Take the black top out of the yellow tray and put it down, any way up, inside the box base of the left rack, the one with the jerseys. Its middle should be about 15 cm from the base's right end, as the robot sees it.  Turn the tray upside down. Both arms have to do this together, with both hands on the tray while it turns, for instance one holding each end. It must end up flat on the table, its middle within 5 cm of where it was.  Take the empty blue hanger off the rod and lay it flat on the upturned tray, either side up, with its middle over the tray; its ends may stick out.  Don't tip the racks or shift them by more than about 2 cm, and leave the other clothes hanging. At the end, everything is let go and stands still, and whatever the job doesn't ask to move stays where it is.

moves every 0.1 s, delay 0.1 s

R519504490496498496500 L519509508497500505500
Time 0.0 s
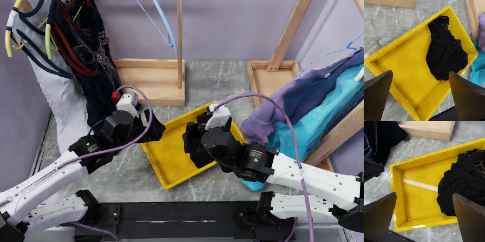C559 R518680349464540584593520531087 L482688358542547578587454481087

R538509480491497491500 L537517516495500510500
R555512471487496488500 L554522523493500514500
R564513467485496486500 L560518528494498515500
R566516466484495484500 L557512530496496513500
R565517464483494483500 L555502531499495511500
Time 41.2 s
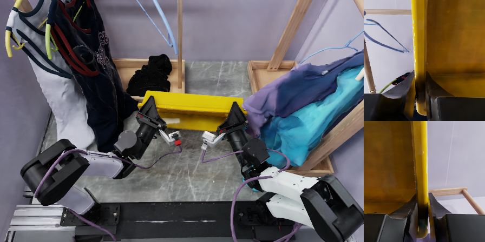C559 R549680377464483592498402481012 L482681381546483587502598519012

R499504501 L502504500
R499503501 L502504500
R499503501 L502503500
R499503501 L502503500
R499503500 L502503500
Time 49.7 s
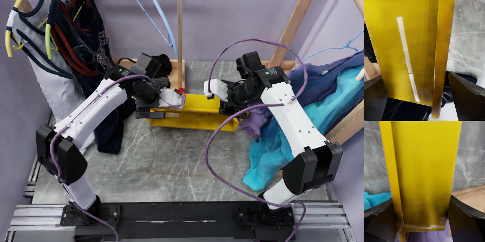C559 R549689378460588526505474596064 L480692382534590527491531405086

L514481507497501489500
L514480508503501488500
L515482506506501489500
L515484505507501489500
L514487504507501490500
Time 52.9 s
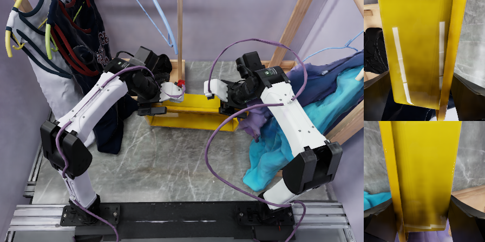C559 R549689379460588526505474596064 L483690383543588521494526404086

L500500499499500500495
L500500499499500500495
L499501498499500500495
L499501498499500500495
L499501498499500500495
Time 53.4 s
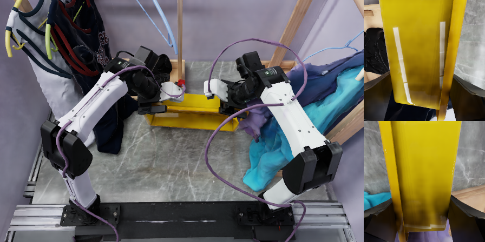C559 R549689379460588526505474596064 L483690383543588521494526404079

L499501498499500500495
L500501498499500500495
L500501499500500500495
L500501499500500500495
L500500499500500499495
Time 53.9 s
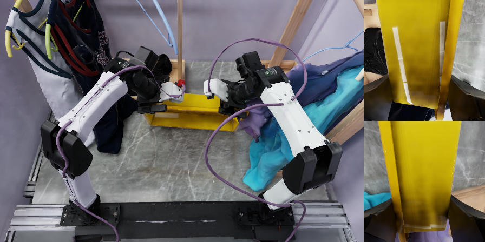C559 R549689379460588526505474596064 L483690383542588521494526404070

L500500499500500499495
L500501499500500499495
L500501498499500500495
L500501498499500500495
L500501498499500500495
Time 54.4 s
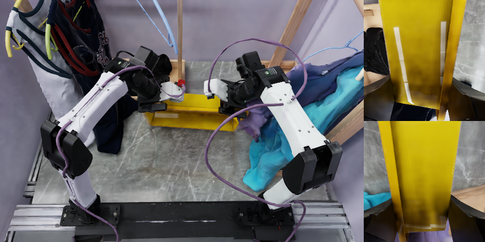C559 R549689379460588526505474596064 L483690383542588522494527404066

L500501498499500500495
R501494499503500500500 L500494499503499499508
R501488500506501499500 L500488500506499499500
R500484497513501499500 L501484499513498498500
R500481495519502499500 L502481498519498498500
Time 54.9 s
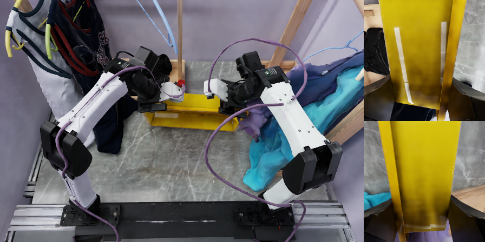C559 R549689379461588527505473596064 L483690383543588522494527404066

R500482490526502500500 L502482493525497497500
R500483491529502500500 L503483494529496496500
R500485492532502500500 L503487496532496495500
R500487495533502500500 L503489499533496495500
R500490498534503500500 L503492503533495494500
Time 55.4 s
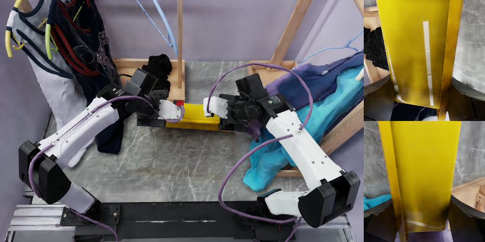C559 R548691369462582543504455589064 L483692373544581539493546412065

R500492500534503500500 L502494505533494494500
R499498500533504501500 L502499506533494494500
R499503499532504501500 L501504506532494494500
R500509497528504501500 L500510504529494495500
R502514495523504501500 L500515502525494495500
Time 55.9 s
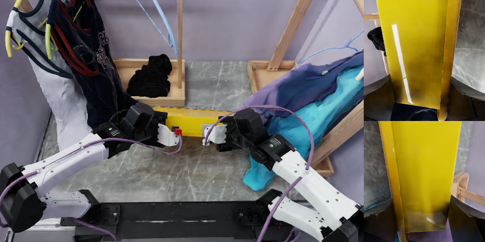C559 R548698363463567565503431573064 L483698367547566558493569427065

R502506499517503502500 L499507505518494496500
R502510493510503502500 L498510499511494497500
R502515487505503502500 L496516492505494498500
R502516484503503502500 L495518488503494498500
R502523479500504502500 L494524483501494498500
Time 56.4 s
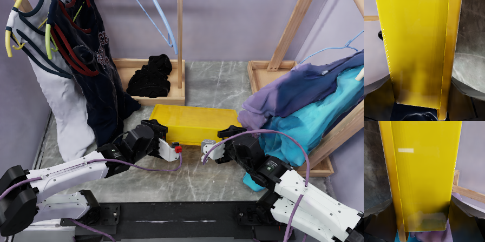C559 R549706359464553577502418558064 L483706364548553570494581442066

R502529475498504502500 L494529478498494497500
R501534472497503503500 L494536475497494497500
R500539470495502504500 L494541473495495497500
R499543471493501504500 L495545474493496497500
R498547471491501504508 L495549474491496498500
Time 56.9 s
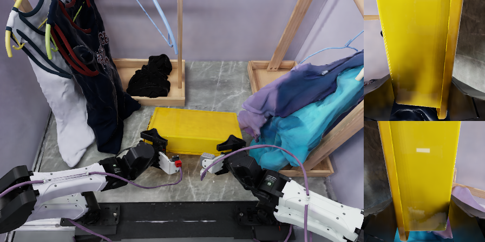C559 R548711352465546582503413550066 L483711357547546575496586449068

R498549473489499502500 L494553474488497500508
R498552473486497501500 L492557473486498502500
R498546477485496501508 L493550477485499502500
R499541480484496501500 L493546480484500502508
R498540478484496501518 L492543478483500502516
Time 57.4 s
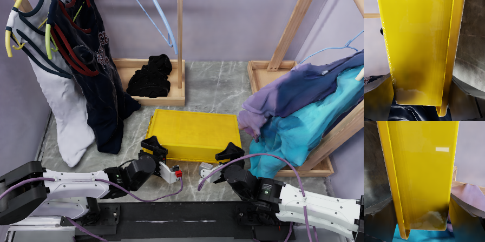C559 R548717348466542584504411546070 L483717353546543578497588454071

R498540474484496500517 L492545475483500502515
R498535467484496499513 L491539468483500503511
R498514467489499502500 L494518469488497500500
R498492473490502504500 L496496474489495497500
R501476479490505504500 L496482480489493497500
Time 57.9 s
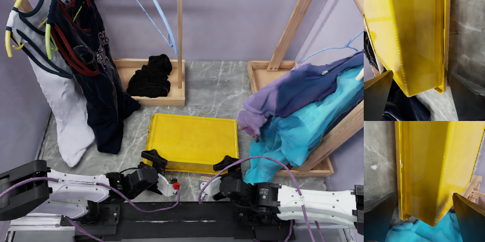C559 R546731337461559571496422563087 L482731341548560565488577437086

R503454491492507505500 L496460492491492497500
R505444496493506503500 L500445498492493497500
R507459497495503500500 L498457500495494499500
R508478498496502498500 L494477501497495501500
R509497498498501496500 L491496502498495503500
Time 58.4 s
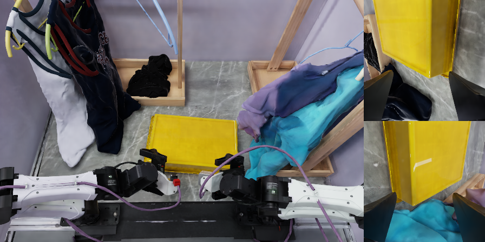C559 R544716333459562567505428569087 L483717337550563560493571430086

R508500498499500496500 L493500503499495502500
R504497499 L498495505500495499500
R502496500 L500493506501495498500
R501495500 L501492507502495497500
R499494501 L502491507502496497500
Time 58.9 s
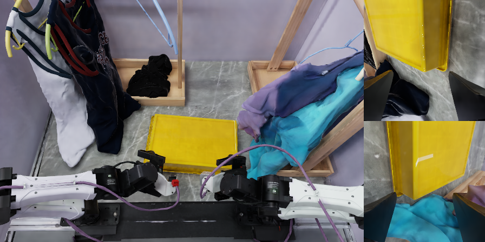C559 R547716333463565566501429571087 L480719336546568558490568427086

R498494500 L502491506503497497500
R498494501 L502493505502498498500
R498496500 L502496503
L502497501
L502498501
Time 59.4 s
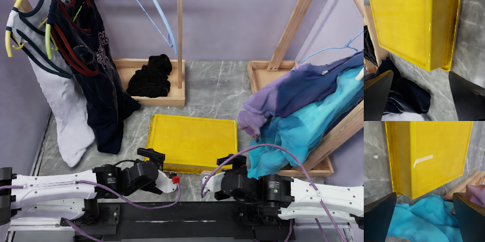C559 R547715333462565566502429571087 L480717337545566560494569428086

L502499500
hold
hold
hold
hold
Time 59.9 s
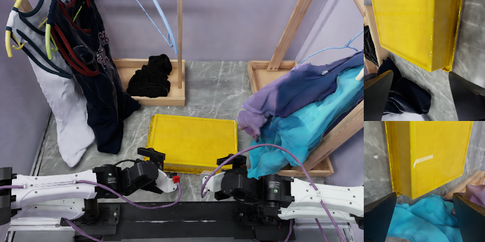C559 R547715333462565566502429571087 L481716338545566560494570428086

hold
R505494499496507505500 L500486508498494490500
R510488497492514510500 L500471517496487479500
R514482495489520514500 L501457524494482469491
R517482493487523515500 L504448525494480463491
R520486491485524515500 L507449523493482462489
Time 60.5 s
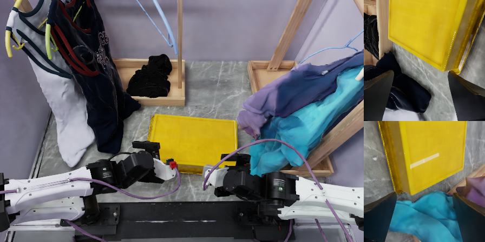C559 R548711332463564567514433573087 L479711343545561565512568428084

R522489490484525514500 L507453521492482462500
R522490489483525514500 L507454522491483462493
R521489488483524515500 L507452522491483460500
R520489488483524515500 L507449524491484459494
R520490487483523515500 L508449526492485458500
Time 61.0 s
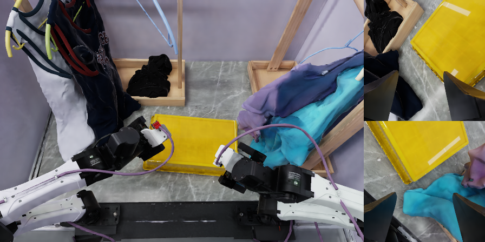C559 R554701330470568567552453571087 L479690355548542577563545436069

R519490487483523515500 L509450528491487457495
R518489486483522515500 L510452529491489457500
R516489486483522515500 L510450530492492456500
R515488485482521515500 L511448530493494455500
R514489484482520516500 L511446531494496454500
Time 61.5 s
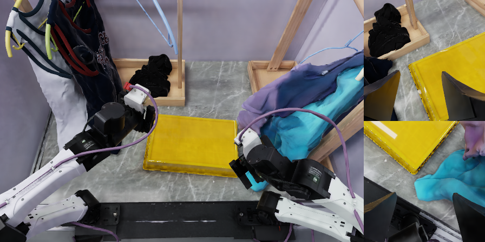C559 R561694329476572565578475558087 L479674367546527585587506451064

R513489484482519516500 L512445533495498453500
R505495485486510511500 L512443534496500453500
R498501487490502507500 L511442534497502453500
R492506489493494503500 L511441534498503453500
R493506493495495501500 L510440534499504452500
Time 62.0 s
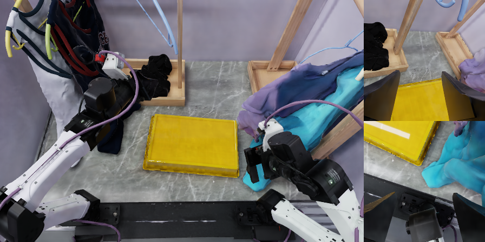C559 R567688326480577561594497535087 L479657383544509589582457463064

R495505495496496500500 L509439534499504452500
R496505497497496500500 L508439534500504452500
R497504498497497500500 L506438534500503453500
R498504499 L504438534500503453500
R499503500 L501453521501502466500
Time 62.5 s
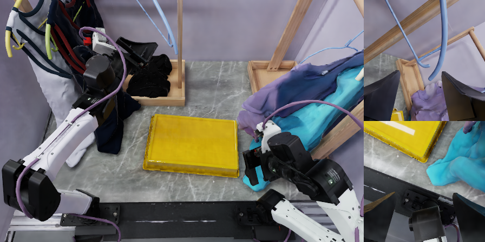C559 R566689324476579557592500539087 L481637401540487591543416469064

R500503500 L499469509502502478500
R501502501 L497484499502501489500
R501502501 L498488497502501495500
R501502500 L498492497502501498500
L498494498
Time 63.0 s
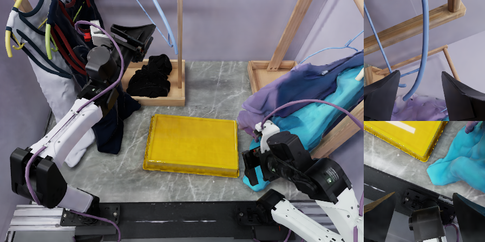C559 R565690324475579556592500540087 L482629406537478590522407469064

L499495498
L499496498
L500497497
L501498498
L501498498
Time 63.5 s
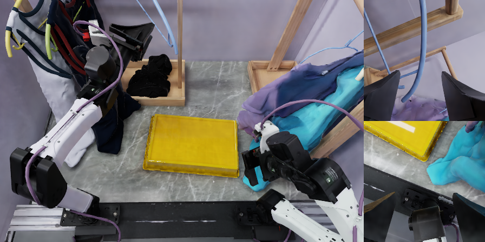C559 R565690324476580555592500540087 L481628406536477590521408468064

L501498498
L501499498
L500499498
L500499498
hold
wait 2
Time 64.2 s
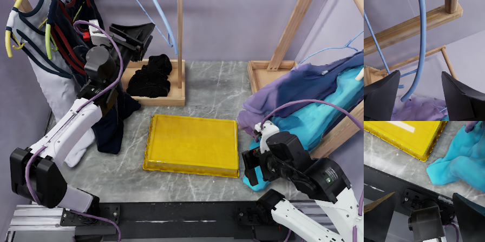C559 R566690324476580556592500540087 L482628406537477590521408468064

hold
L503496511
L507494523499500501500
L511492536
L515504546495500502500
L519518551491500503500
L521523552490500504500
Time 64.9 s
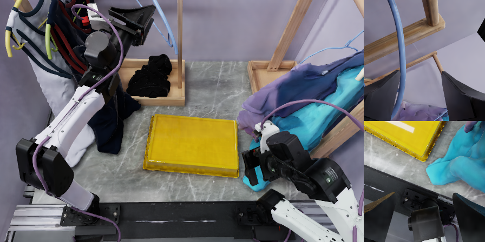C559 R566690324476580556592499540087 L483617413536470588519410462064

L520519549491500503500
L520515547493500503500
L516514537494500502500
L514516530495500502500
L510521520494500502500
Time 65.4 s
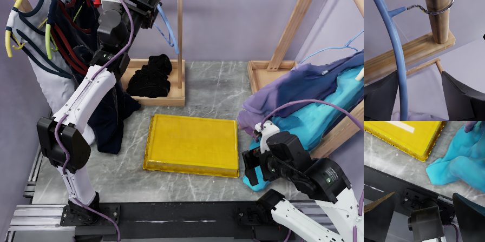C559 R566690324476579556592499540087 L489614427536471589519409463064

L508521515494500502500
L507522512494500502500
L507522512494500502500
L508523512494500502460
L507524512494500502460
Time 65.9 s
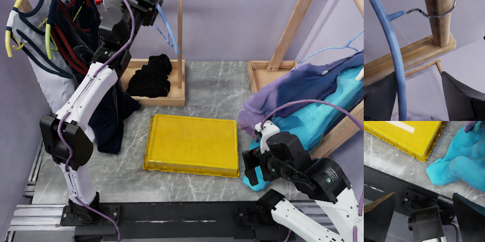C559 R566690324476579556592500540087 L489614429536472589519409463058

L507521510495500502460
L504513506497500501474
L501505502499500500478
L500501500500500500491
L500500500500500500491
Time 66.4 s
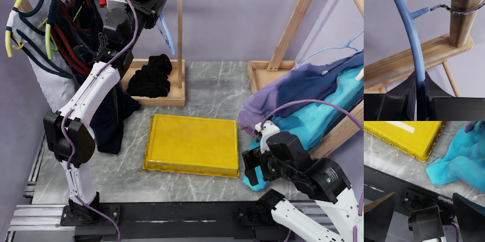C559 R566690324476579556592500540087 L491619432537477590521408467009

L500500500500500500491
L501500497500504500491
L503500493500509500491
L501500491500512500491
L500500489499516500491
L497500490499514499491
L494499491498512499491
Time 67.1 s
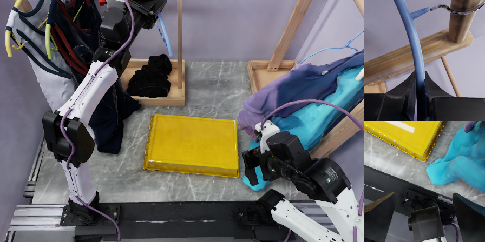C559 R566690324476579556592500540087 L491620431544477587520408466009

L495494491498508498491
L497489491497505498491
L499484488497503497491
L500479486497502497491
L501473482500502497491
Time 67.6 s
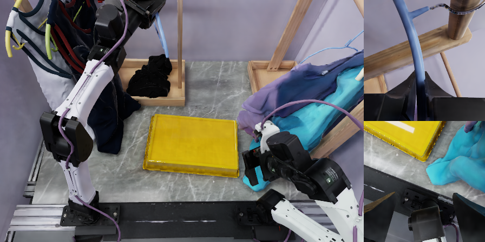C559 R566690324476579556592500540087 L490619430550479584518408466009

L502467478502502497491
L501469479503501497491
L501470480504501497491
L500472482504501496491
L498471482505501496491
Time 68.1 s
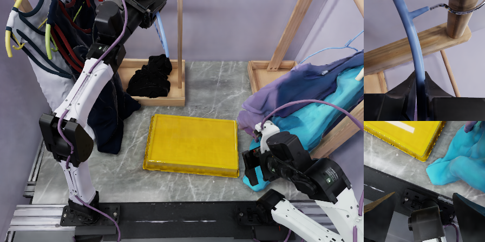C559 R566690324476579556592500540087 L491619429551483585519407470009

L497469482506501496491
L497469482506501496491
L497470483506501496491
L498474485505501497491
L499483491504500498491
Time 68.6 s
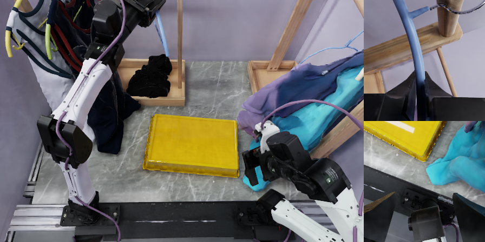C559 R566690324476579556592500540087 L491614426551480584517407467009

L500495498
L501506504
L501510507
L501511507
L501511507
L501510507
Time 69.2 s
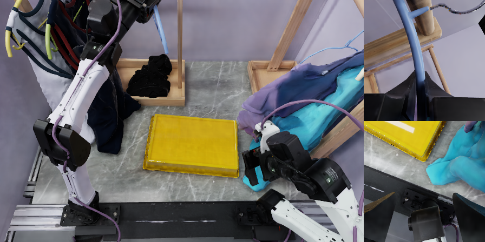C559 R566690324476579556592500540087 L490608423551475583515408463009

L501511507
L502512507
L502511507
L502512507
L502511506
L501508504
L500504501
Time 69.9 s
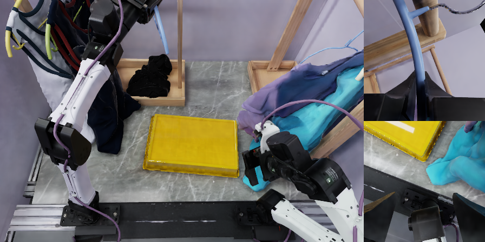C559 R566690324476579556592500540087 L490610424550476583515408464009

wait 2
L499498498
L499497498
L499497498
L499497498
L499497498
L499497498
L499497498
L501495491
L503493484501498500491
L509492469
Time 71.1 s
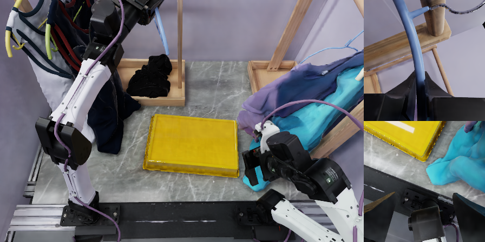C559 R566690324476579556592500540087 L491612425550478584516407466009

L514486453503498500491
L516484438507500503491
L518489431509502506491
L510506437513502514491
L502521445517502520491
